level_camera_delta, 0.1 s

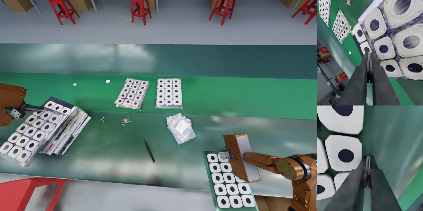R 280 605 101, -5 95 30, -14 -31 94, 0. L -522 433 245, 36 87 33, -64 49 -59, 0. Base. Camera 626, -3 86 50, 100 4 0

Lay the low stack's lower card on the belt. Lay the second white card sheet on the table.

R498479499504500500500 L480498462513499486500 B500500500
